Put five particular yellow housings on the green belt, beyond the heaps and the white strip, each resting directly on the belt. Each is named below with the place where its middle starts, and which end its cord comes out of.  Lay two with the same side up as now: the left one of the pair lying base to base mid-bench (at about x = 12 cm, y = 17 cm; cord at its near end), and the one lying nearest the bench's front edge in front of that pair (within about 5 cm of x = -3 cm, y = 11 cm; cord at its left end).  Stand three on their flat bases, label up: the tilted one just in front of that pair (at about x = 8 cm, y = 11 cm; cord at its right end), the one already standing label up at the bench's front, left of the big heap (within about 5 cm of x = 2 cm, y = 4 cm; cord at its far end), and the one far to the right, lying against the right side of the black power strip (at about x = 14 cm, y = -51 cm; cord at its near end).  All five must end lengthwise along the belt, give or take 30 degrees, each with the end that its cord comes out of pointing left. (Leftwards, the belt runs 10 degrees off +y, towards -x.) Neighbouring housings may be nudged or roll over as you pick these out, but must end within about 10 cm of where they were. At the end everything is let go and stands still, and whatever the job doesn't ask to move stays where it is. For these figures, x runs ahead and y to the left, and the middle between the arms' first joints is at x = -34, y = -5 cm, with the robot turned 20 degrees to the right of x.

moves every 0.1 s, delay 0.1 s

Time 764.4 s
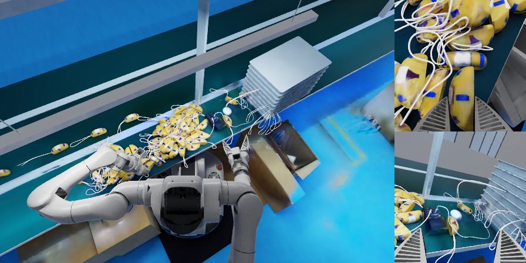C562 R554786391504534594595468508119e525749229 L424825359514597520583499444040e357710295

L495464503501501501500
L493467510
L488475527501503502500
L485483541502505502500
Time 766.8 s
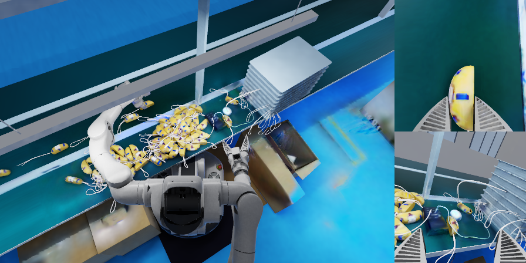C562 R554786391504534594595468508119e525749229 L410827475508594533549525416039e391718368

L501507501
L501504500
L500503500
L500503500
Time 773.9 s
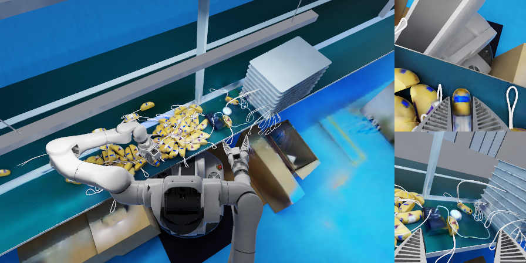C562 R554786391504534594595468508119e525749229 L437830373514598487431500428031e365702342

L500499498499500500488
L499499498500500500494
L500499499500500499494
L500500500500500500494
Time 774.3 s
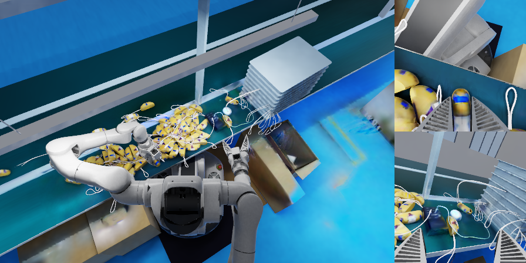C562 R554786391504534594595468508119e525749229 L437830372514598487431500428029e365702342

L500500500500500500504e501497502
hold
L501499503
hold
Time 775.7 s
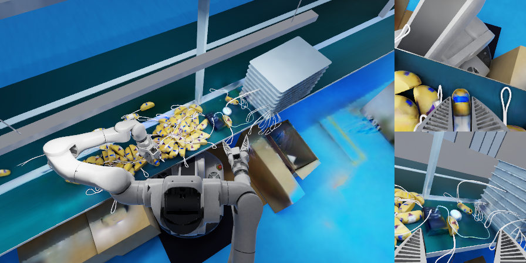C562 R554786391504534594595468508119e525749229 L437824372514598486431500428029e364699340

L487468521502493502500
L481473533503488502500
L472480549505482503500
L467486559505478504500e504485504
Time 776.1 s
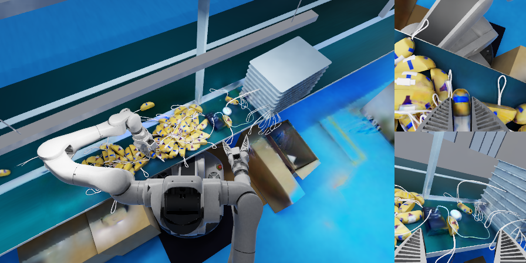C562 R554786391504534594595468508119e525749229 L432812381514599491439501421029e363695336

L465490564505476504500e507485511
L465487572508477503500
L465491568507477502500
L465494565506476502500
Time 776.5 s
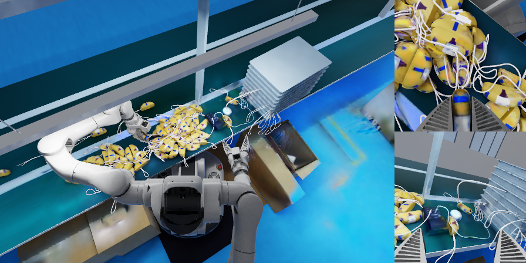C562 R554786391504534594595468508119e525749229 L419808407511599503467506406029e366690339

L465499564506476501500
L465503563506476500500
L464508563505476499500
L464510562505477499500
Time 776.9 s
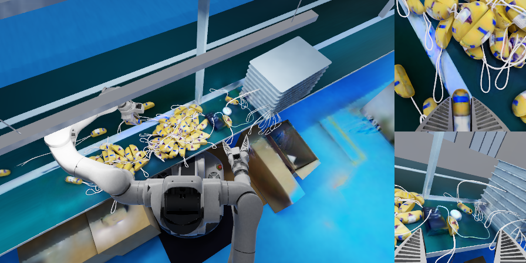C562 R554786391504534594595468508119e525749229 L406806433509598515501515401029e371690347

L464512561506477498500
L465513561506477497500
L468520553504480498500
L472525546503483498500e527530530
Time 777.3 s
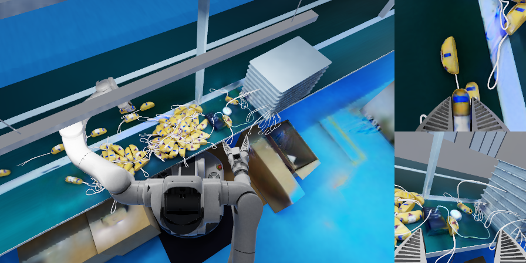C562 R554786391504534594595468508119e525749229 L391810462506596528536524410029e380696359

L482532533502489498500e525533524
L485546516500493499500
L492540509
L497533505
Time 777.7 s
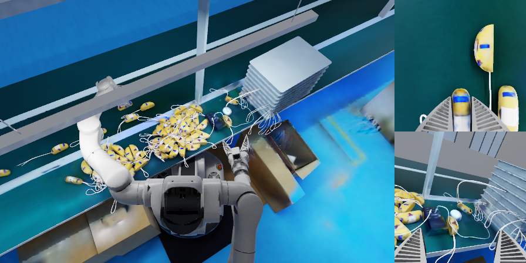C562 R554786391504534594595468508119e525749229 L385820473504595532546526415029e389705368

L500523502
L501516500
L501508499
L500504499
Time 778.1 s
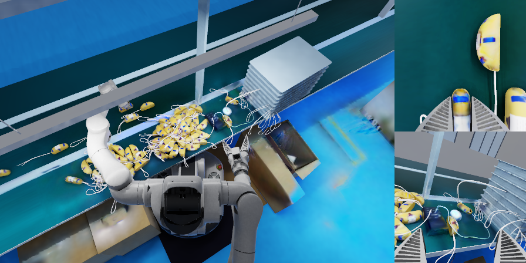C562 R554786391504534594595468508119e525749229 L385828475504595532547526415029e395710371

hold
L500502499
L501502498
L500502498
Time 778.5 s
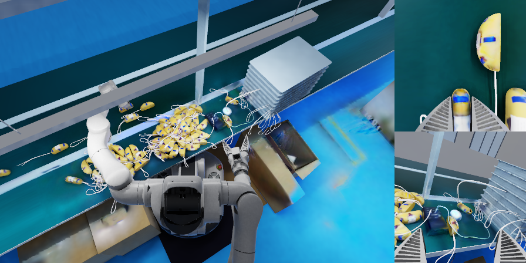C562 R554786391504534594595468508119e525749229 L385828475504595532546526415029e395711371

L499501499
L498500499
hold
hold
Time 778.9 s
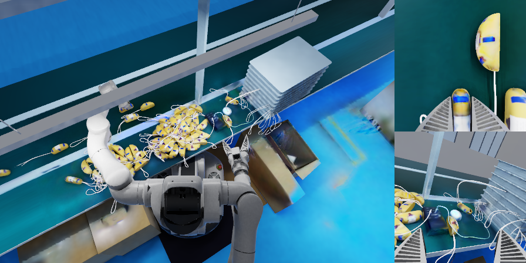C562 R554786391504534594595468508119e525749229 L385828474505595532546526415029e395711371

hold
L500500500500500500515
L500500500500500500515
L500500500500500500510
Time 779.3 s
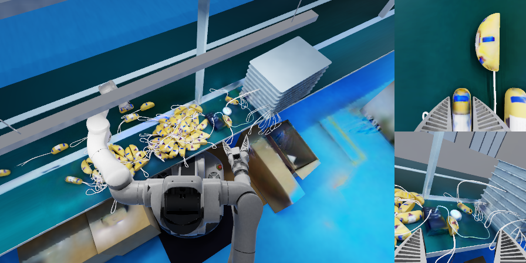C562 R554786391504534594595468508119e525749229 L385828474505595532547526415037e395711371

hold
hold
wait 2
L499489498
L499479496
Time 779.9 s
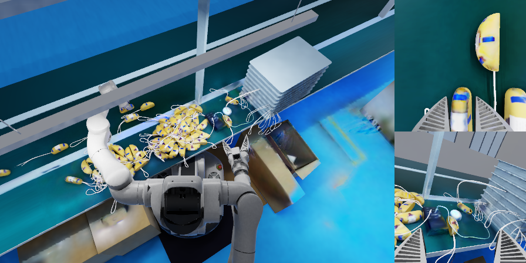C562 R554786391504534594595468508119e525749229 L385828474505595531547526415042e394710371

L500470489498499500500
L502468482495498500500
L507471470491495499500
L511475460488493499500
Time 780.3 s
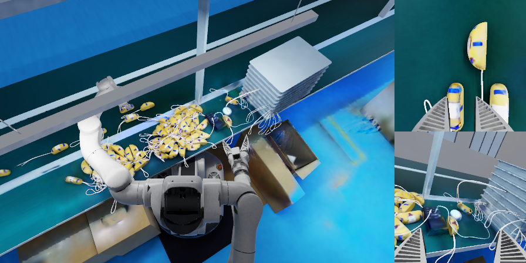C562 R554786391504534594595468508119e525749229 L387818467505597526549520415042e389703367

L518481449484491499500
L522485441482490500500
L524490440482490498500
L525493440482490495500
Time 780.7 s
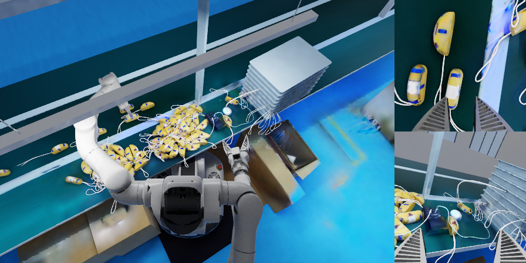C562 R554786391504534594595468508119e525749229 L393812444504600503560500420042e387696366

L524499440483490491500
L524503441485490488500
L520509440486490486500
L520514439486489483500
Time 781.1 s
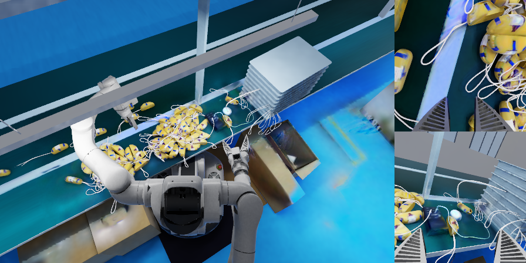C562 R554786391504534594595468508119e525749229 L404812420519596481568473432042e385695363

L518514444487490484500
L515513448487491486500e487509489
L512509462490494490500e494504495
L507504480495496493500
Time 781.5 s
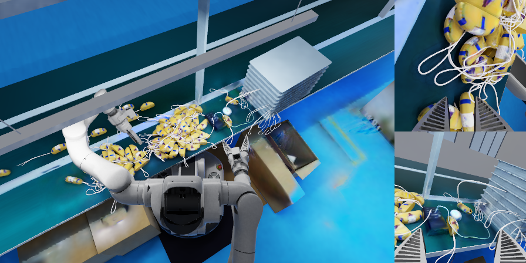C562 R554786391504534594595468508119e525749229 L412817396543584466568445450042e377700358

L504502491498498496500
L500502495
hold
hold
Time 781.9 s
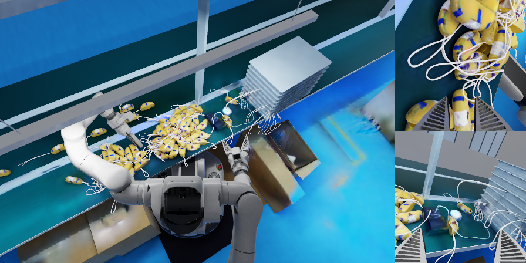C562 R554786391504534594595468508119e525749229 L413818393546582466567443453042e376701357

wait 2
L505507498
L509513497
L510519496
L511521495
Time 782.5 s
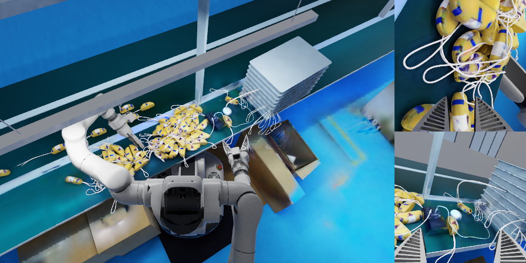C562 R554786391504534594595468508119e525749229 L415822393547582466566442453042e377703357

L509519494e504503504
L507515493e503501503
L501507497
L498504494
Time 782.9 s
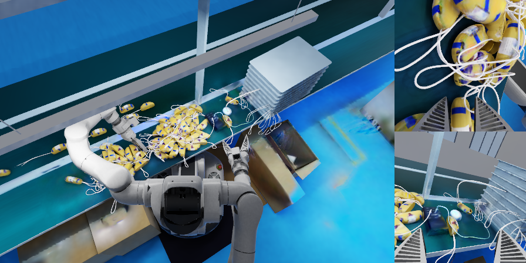C562 R554786391504534594595468508119e525749229 L418828389547581465566442453042e377705358

L494503491
L492501490
L493500493
L493501496
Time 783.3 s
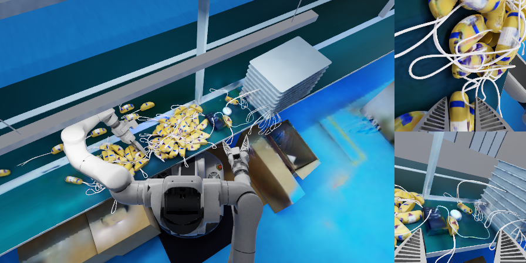C562 R554786391504534594595468508119e525749229 L417828386547581465566441453042e375704355

L494501499501500501494
L495501501501500501494e501495501
L496501502501500501488e502495503
L498499506502500501488
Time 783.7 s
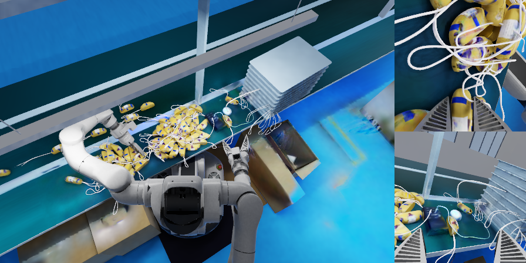C562 R554786391504534594595468508119e525749229 L416828384547581465566441454034e374704354

L499499505501500501488
L499500503500500501488
L498501501500500501494
L499501499500500500494
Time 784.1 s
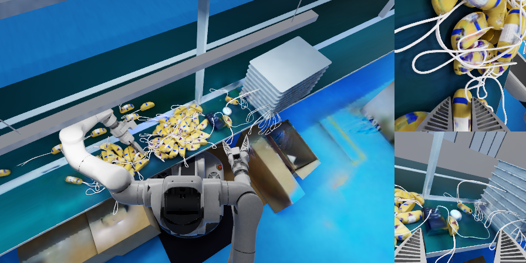C562 R554786391504534594595468508119e525749229 L416828385547581466567442453030e374703355

L499500499500500500494
L499500500500500500504
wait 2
L500489501
L500478501
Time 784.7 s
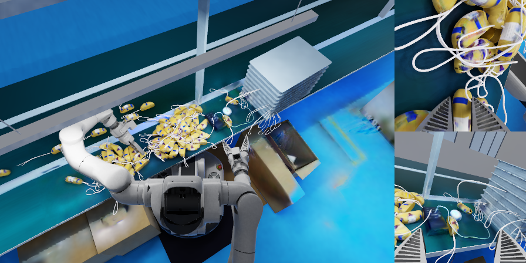C562 R554786391504534594595468508119e525749229 L415828385547582466567442453030e374702354

L499470502503503500500
L497467504506506500500
L495471509512512500500
L493477513518518500500
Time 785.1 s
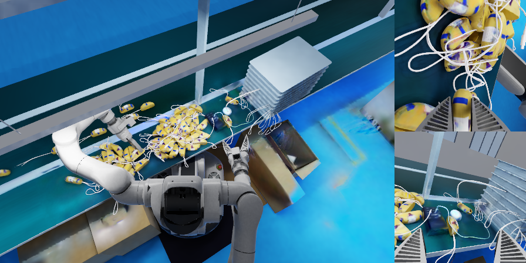C562 R554786391504534594595468508119e525749229 L414818386544584468563446445030e371697349

L492484518524527500500
L490489521527533501500
L490490522527536503500
L490491521526537504500
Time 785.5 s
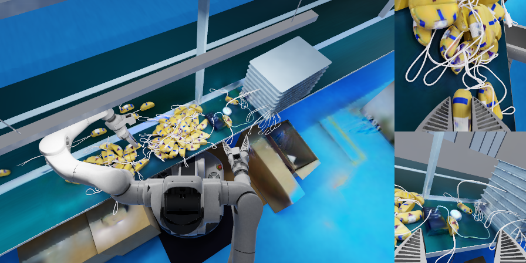C562 R554786391504534594595468508119e525749229 L407813394530594483534473410030e364693338

L490491520524538506500e490499474
L490492519522538508500e492501477
L491486529523539510500
L490491523520539513500
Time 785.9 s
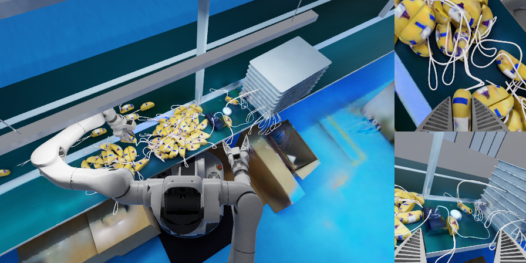C562 R554786391504534594595468508119e525749229 L401812403515599503481506402030e361693328

L489492522516540514500
L488484531515540514500
L481494523507541515500
L477500517502542515500
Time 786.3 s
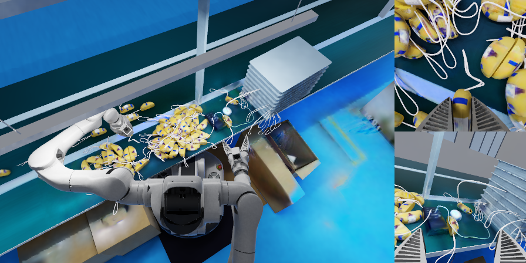C562 R554786391504534594595468508119e525749229 L395809414501598520429515431030e361691327

L472502516497543514500
L471504514492544513500e529474548
L468505513490544513500e534480552
L468505512489543512500
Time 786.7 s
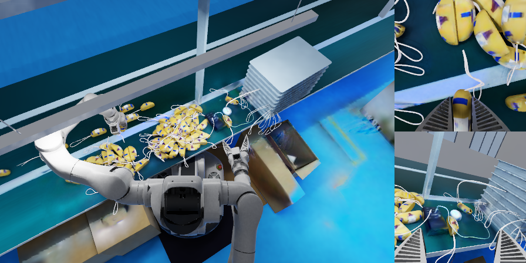C562 R554786391504534594595468508119e525749229 L383809423494598519401497487030e368683340

L469508509487543511500
L469509509486545511500e535494537
L465508512484550510500e540493537
L461504516482556511500e543495537
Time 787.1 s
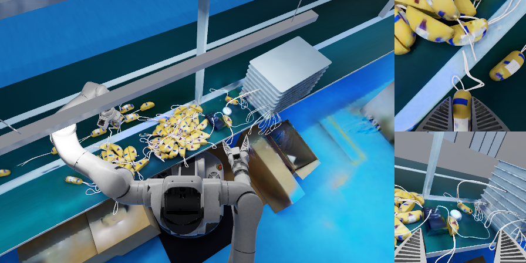C562 R554786391504534594595468508119e525749229 L372812429489599512409485539030e380681355

L461507518481557510500e542504537
L462511515480556510500e540514537
L469523507482544508500e535526534
L481531504487529505500e527534528
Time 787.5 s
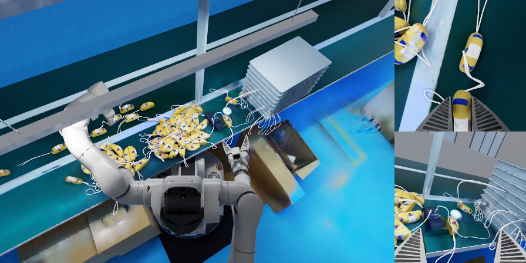C562 R554786391504534594595468508119e525749229 L362816436485599506440486579030e389683363

L495533506495512502500
L499531504498503500500
L500522501
L502515498
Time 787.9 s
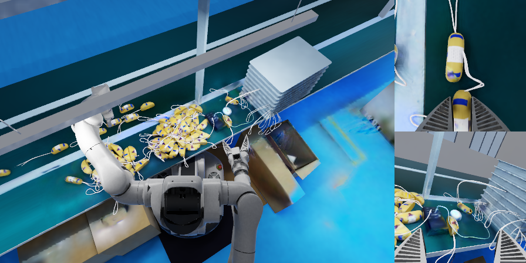C562 R554786391504534594595468508119e525749229 L357827438481598501455490589030e397693371

L504507499
L504504500
L504502500
L504502500
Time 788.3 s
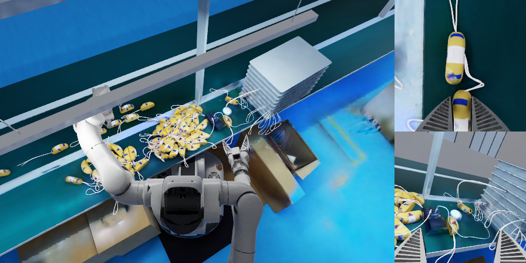C562 R554786391504534594595468508119e525749229 L357828438481598501455491589030e397695371

L504502500
L504502500
L503502499
L502501500
hold
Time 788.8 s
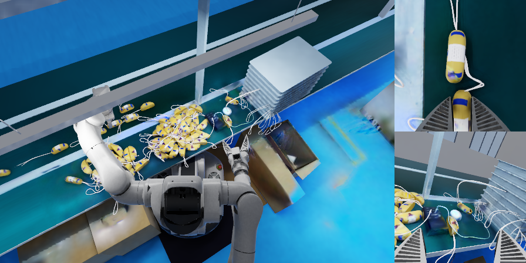C562 R554786391504534594595468508119e525749229 L358829438482598501455491589030e397696371

hold
hold
hold
L500500500500500500515
L500500500500500500515
